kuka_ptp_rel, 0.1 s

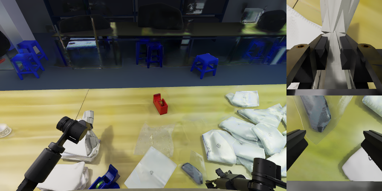R joints -71 40 26 -112 18 64 43, 380 -380 127, 38 1 -92, 35 -92 14, 75. L joints -103 -96 116 -93 19 83 -53, 628 361 236, 51 12 -85, 42 -90 12, 16. Torso joints 355. Base. Camera 118 1 962, 76 0 -66, -1 -100 -1

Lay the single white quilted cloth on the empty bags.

R: GRIP(77.6)
L: PTP_REL {A1 0.08, A2 -1.72, A3 5.11, A4 -0.57, A5 -3.30, A6 -1.54, A7 0.61}
L: GRIP(0.0)
SET_base({forward 0.0, left 0.0, turn_left 0.12})
